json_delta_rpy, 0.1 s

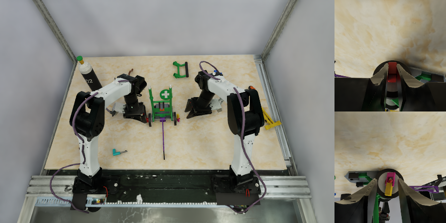R 331 -116 51, -13 28 -95, -98 -19 8, 34. L 305 110 39, -24 -2 -97, 97 6 -24, 14. Camera -158 -46 946, 49 4 -87, 1 -100 -4

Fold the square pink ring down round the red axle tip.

{"right": {"position": {"x": -0.1, "y": 0.1, "z": -0.5}, "grip": 0.39}, "left": {"position": {"x": 2.1, "y": 6.4, "z": -0.2}, "rotation": {"roll": -0.1, "pitch": 0.0, "yaw": -0.7}, "grip": 0.00}}
